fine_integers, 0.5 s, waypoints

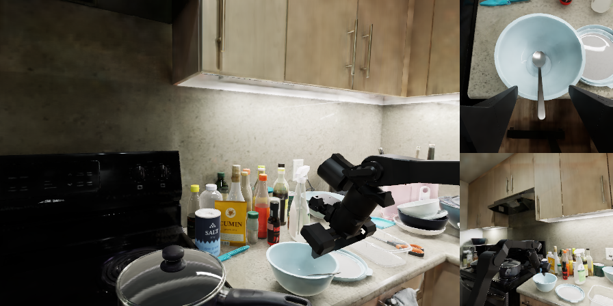R 486 23 137, 48 -1 -88, 4 -100 3, 68. Camera 97 485 421, 88 -46 -10, -46 -89 2
48574,2301,13697,30219,689,7796,6766

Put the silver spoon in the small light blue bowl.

46937,2491,16605,29927,687,8737,8531
